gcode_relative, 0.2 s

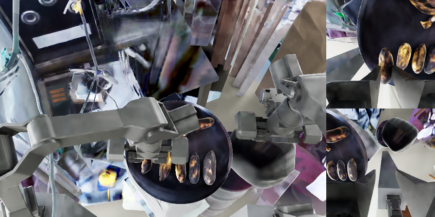R 208 -267 118, 2 5 -100, 0 -100 -5, 38. L 158 25 73, 4 6 -100, 3 -100 -6, 17. Camera -81 -28 810, 46 3 -89, 6 -100 0

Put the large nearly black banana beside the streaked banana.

T2 G91 G1 X0.2 Y-0.3 Z-10.6 A-0.1 B0.1 C0.3 S16.4
